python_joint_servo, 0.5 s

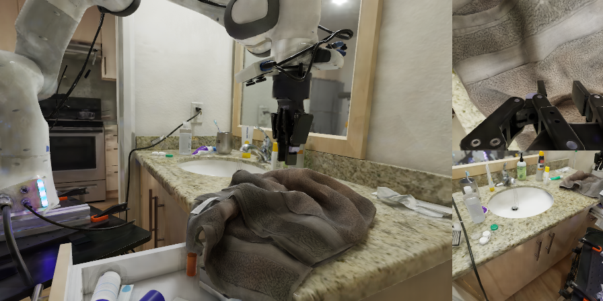R joints -43 28 -29 -97 16 121 -36, 616 250 123, 0 0 -100, -73 69 0, 35. Camera 813 -241 205, -57 81 -14, 81 58 4
arm.servo_j([-0.746, 0.482, -0.515, -1.700, 0.277, 2.117, -0.623])
arm.gripper.move(0.035)

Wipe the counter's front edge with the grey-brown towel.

arm.servo_j([-0.743, 0.504, -0.517, -1.699, 0.281, 2.130, -0.621])
